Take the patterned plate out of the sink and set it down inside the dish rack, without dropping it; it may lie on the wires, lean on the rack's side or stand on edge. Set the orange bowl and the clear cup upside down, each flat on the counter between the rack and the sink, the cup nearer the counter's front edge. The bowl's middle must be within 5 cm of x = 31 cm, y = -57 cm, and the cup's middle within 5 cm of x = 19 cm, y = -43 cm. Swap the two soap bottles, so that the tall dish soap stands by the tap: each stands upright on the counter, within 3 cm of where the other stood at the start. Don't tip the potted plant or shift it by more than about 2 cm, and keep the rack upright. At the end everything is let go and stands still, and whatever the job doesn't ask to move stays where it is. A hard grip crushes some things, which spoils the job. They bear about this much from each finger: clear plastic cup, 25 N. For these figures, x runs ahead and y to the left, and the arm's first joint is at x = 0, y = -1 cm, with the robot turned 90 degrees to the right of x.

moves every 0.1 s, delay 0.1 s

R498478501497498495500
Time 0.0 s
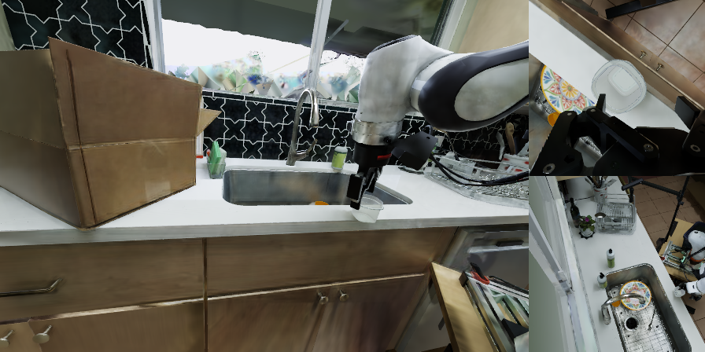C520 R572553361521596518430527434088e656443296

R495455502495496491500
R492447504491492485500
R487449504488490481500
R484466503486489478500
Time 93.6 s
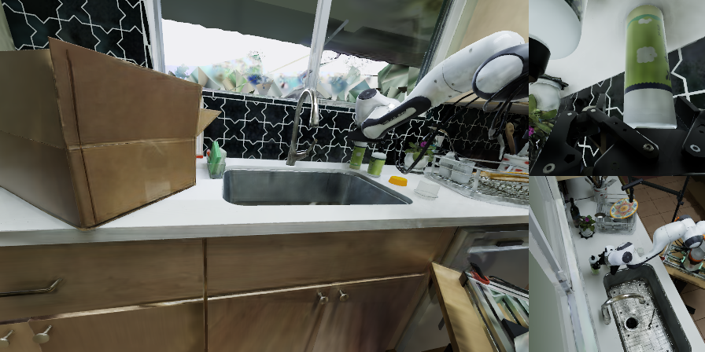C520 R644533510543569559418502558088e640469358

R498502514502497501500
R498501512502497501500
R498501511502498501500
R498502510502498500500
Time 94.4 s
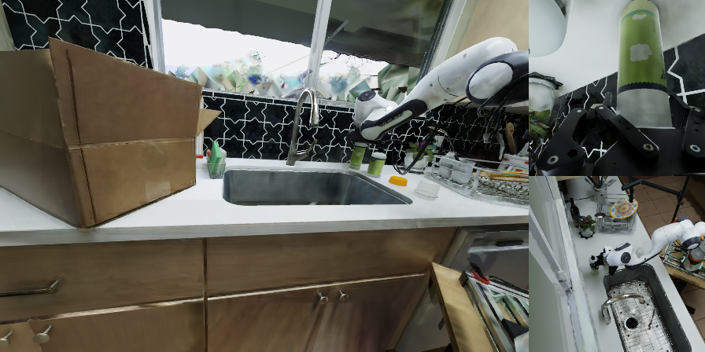C520 R644534514541568560417501556070e640471360

R501499501501500500476
R501499500500500500479
R500495500500500500480
R500491500500500500480
R500481500
R500471500
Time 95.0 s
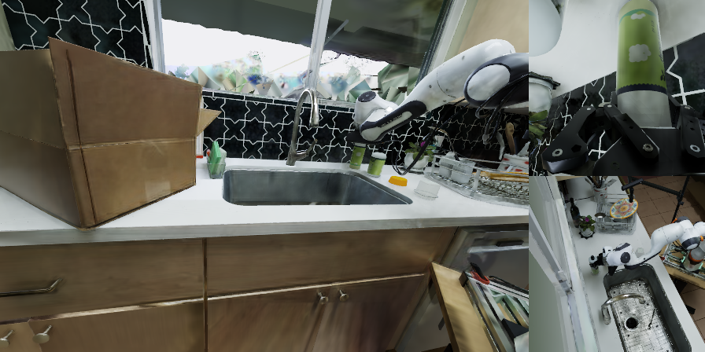C520 R644535514541568561417500555060e640472361

R501471499
R502476498
R503483495
R503487493
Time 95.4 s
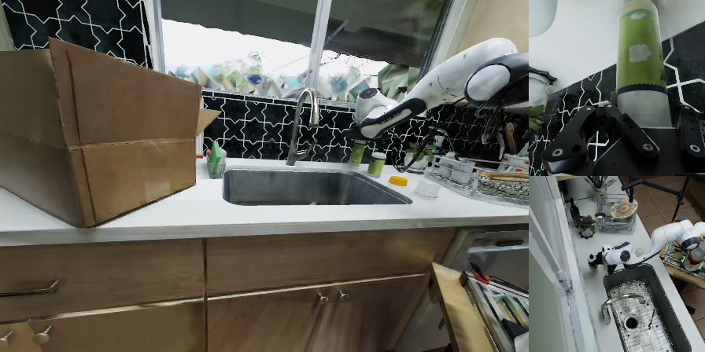C520 R643531516540567562416499554060e641471361

R502488493
R502488493
R501488493
R500490494
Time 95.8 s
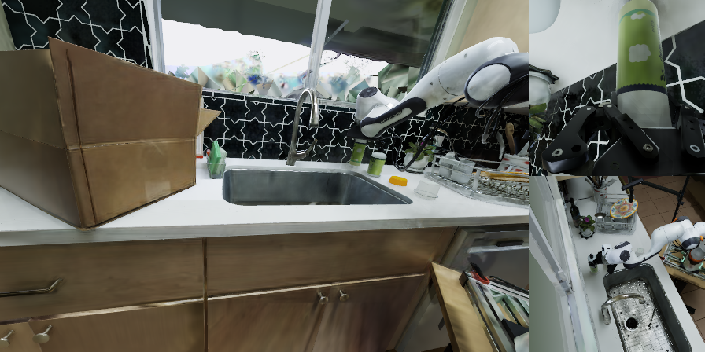C520 R644529516541567562416500555060e641471360

R499494495
R499499497
R499503498
R500505499
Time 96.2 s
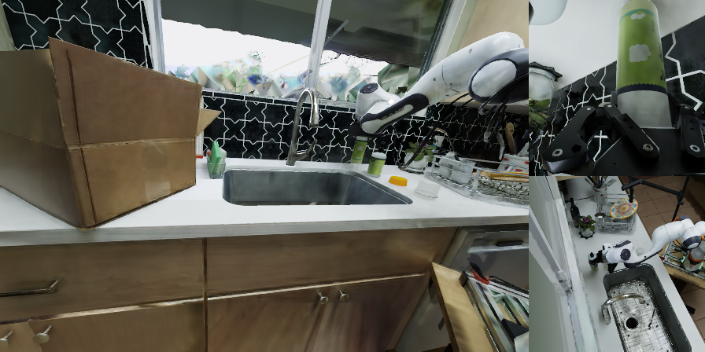C520 R644526515541568561417500556060e641470359

R500504499
R500503499
hold
hold
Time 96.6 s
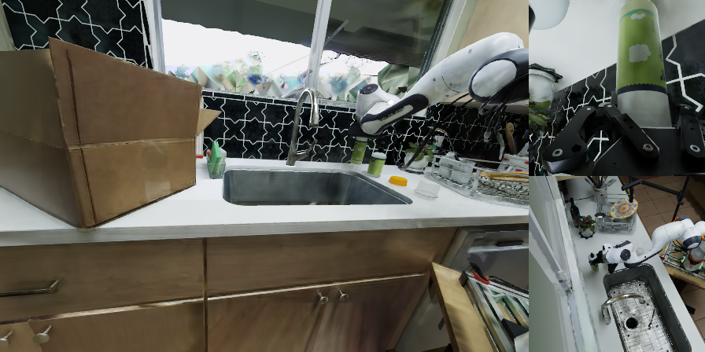C520 R644527514541568561417501556060e641470359

hold
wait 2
R488494498501499500490
R476490495501497500490
R464486491501496500490
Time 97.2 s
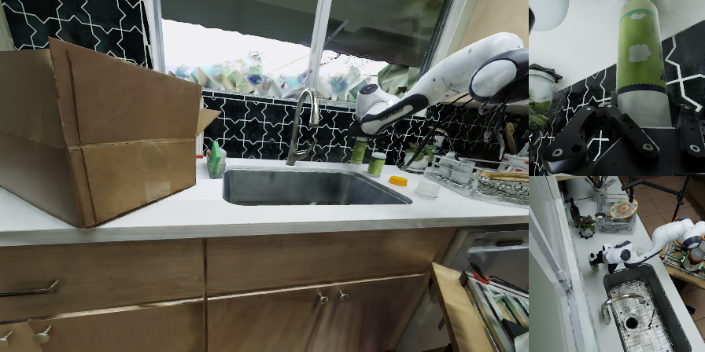C520 R643527514541568561417501555060e640470359

R457484488501495500490
R462486487500496499490
R463491485500496499490
R464495485500496498490
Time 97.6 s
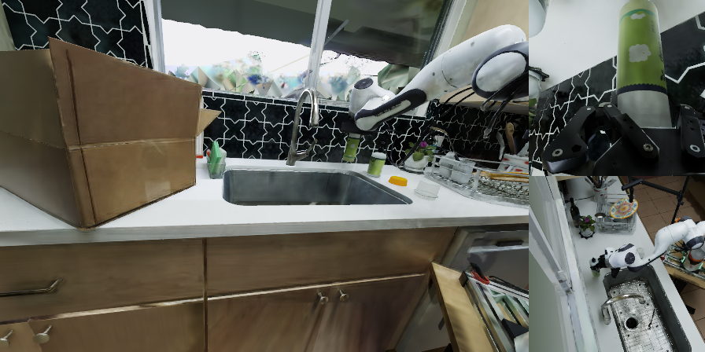C520 R629523512536568564413499550060e638468357

R466498485500496498490
R469506486500497498490
R474512488500498498490
R480515490
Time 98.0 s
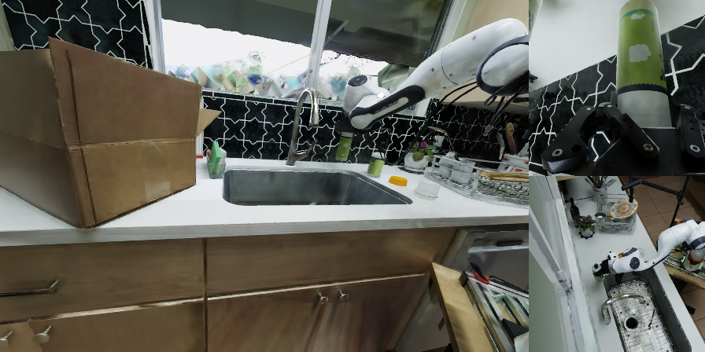C520 R617524508532568565411499545060e635467354

R486514493501499498490
R492513497
R497512500
R500511502
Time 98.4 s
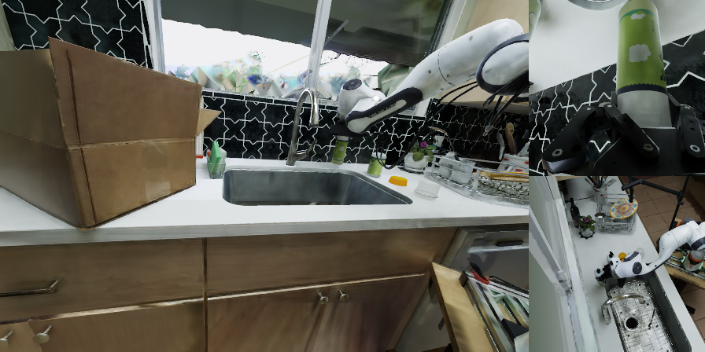C520 R612528505532569565410501543060e633467353

R500511503
R499510505503500500490
R499509506503500500490
R499509506503500499490
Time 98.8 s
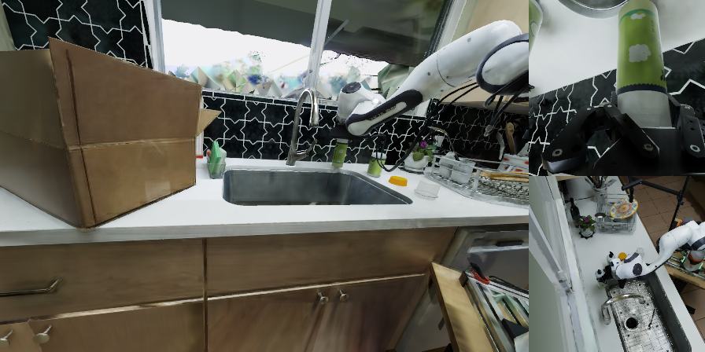C520 R612532504532570564410501544060e633467353

R499509507504500499490
R499507508504500499490
R499505508504500499490
R499502508503500499490
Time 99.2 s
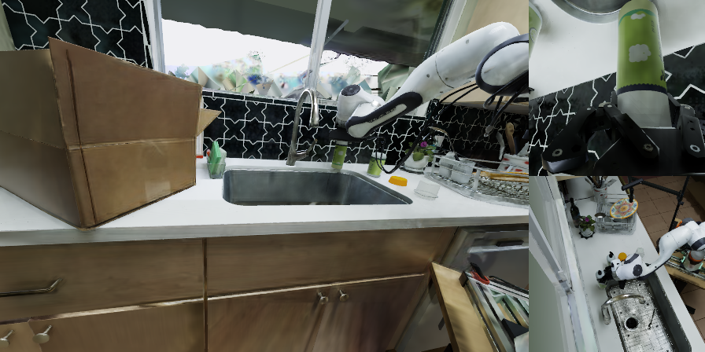C520 R612534504532570564410501544060e633467354

R500501508503500499490
R500500508503500499490
R500500508503500499490
R500500508503500500490
R500500507
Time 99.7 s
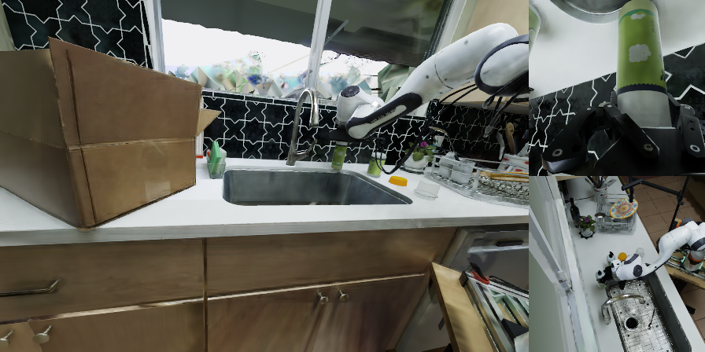C520 R612534504532569565410501544060e633467354

R499500506
R499499504
R499499503
R499499502
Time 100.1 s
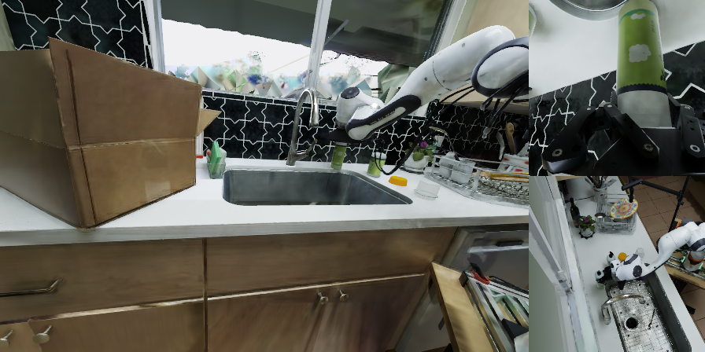C520 R612535505532568566410500544060e633468354

hold
hold
hold
hold
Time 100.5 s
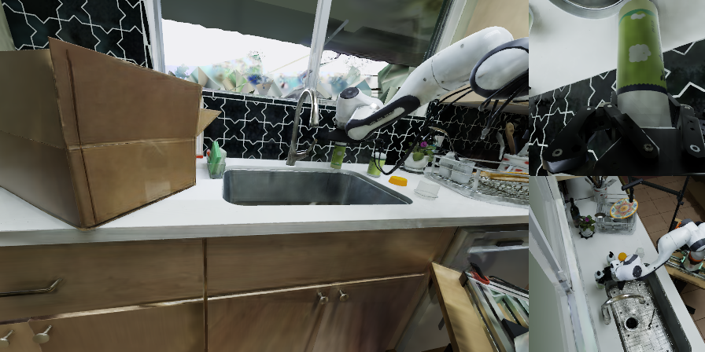C520 R611534506532568566410500544060e632469355

R501499498500500500528
R500499498500500500528
R496492490500500500528
R493486481499500500519
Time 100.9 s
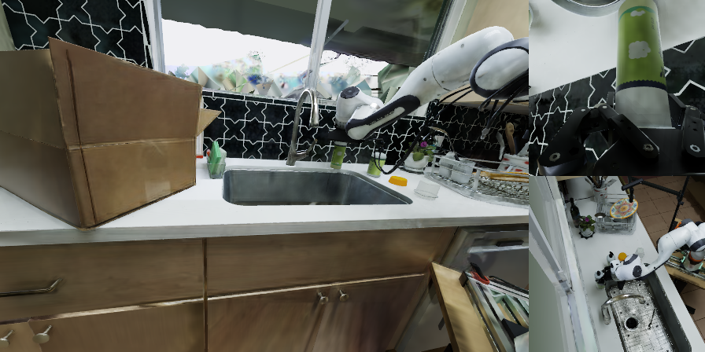C520 R611533506532567567410500544074e632468354

R488479467498500500510
R486473455
R487470444496502499500
R488470438496502499500
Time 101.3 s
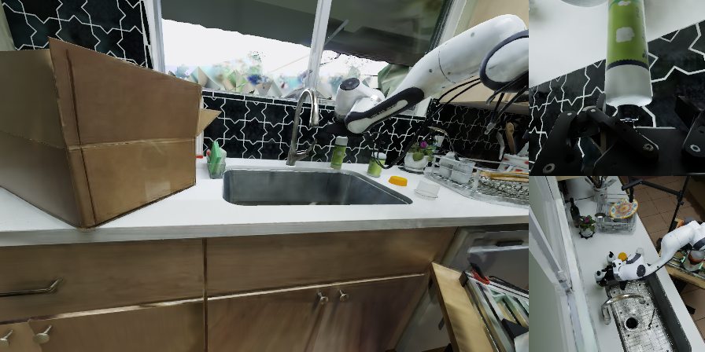C520 R606523503531565569409498542088e632465351

R495483448495502499500
R502498460495502499500
R507510472495502499500
R509517480495502499500
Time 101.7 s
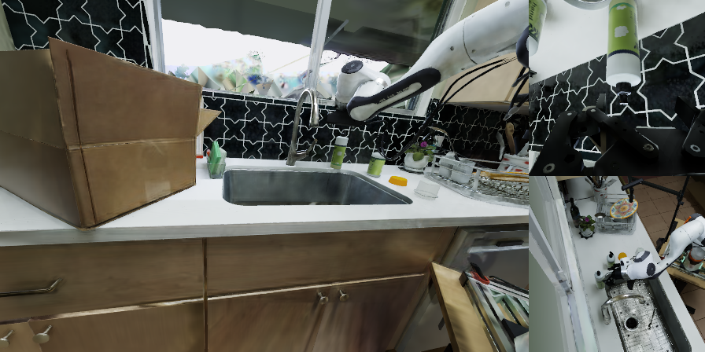C520 R601513494531565570409498542088e633459343

R507518483495501499500
R506515484496501499500
R505511486496501500500
R503506488
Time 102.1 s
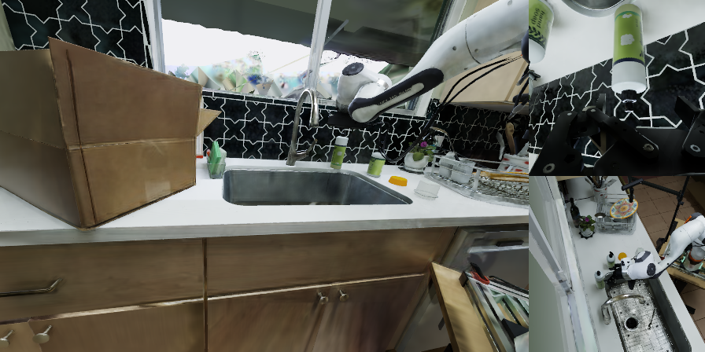C520 R603516491532566568410500543088e634458342

R501502492
R500500496
hold
R500501502
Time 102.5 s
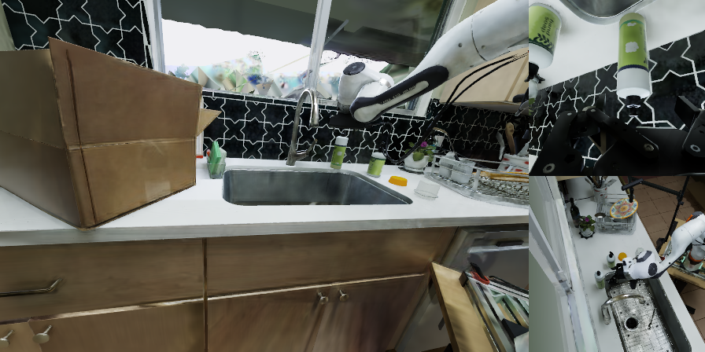C520 R603517488532568566410501543088e635456340

R500502503
R499502503
R499501503
R498501503
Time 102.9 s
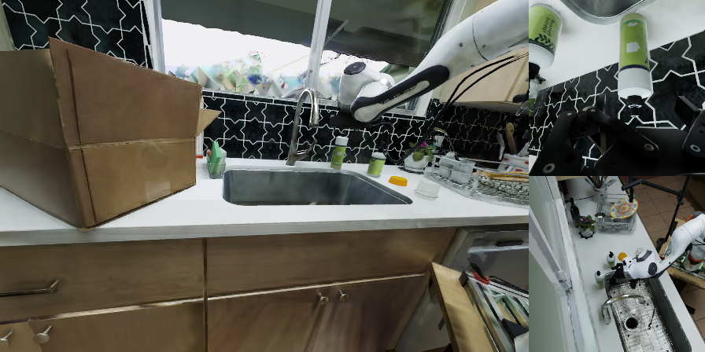C520 R604517488532568566410500544088e635456340

R498501503
R498501503
R498501503
R498501503
R498501503
R498500503
R499499503
R499499502
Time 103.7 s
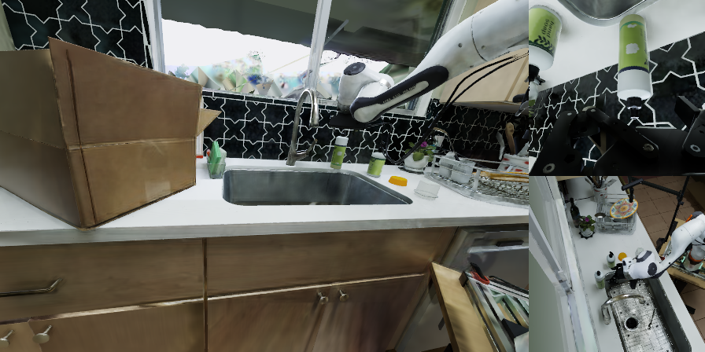C520 R604518488532568566410500544088e635456340

R499499502
hold
hold
hold
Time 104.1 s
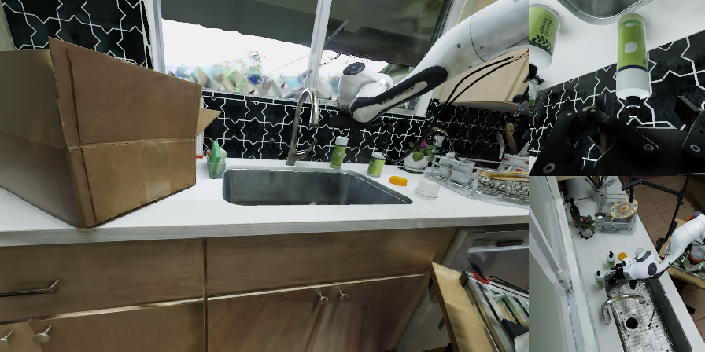C520 R603517489532568566410500544088e635457341

hold
hold
hold
hold
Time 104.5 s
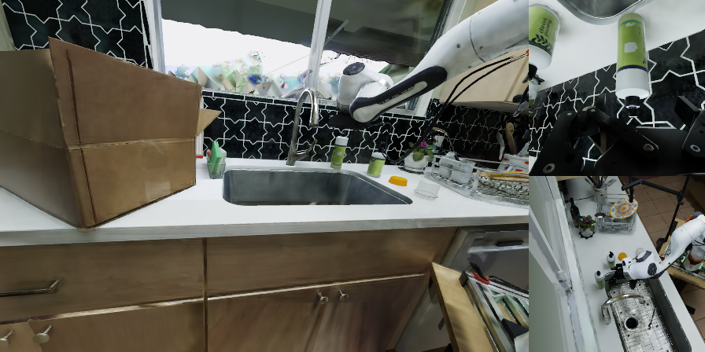C520 R603517489532568566410500544088e635457341

done
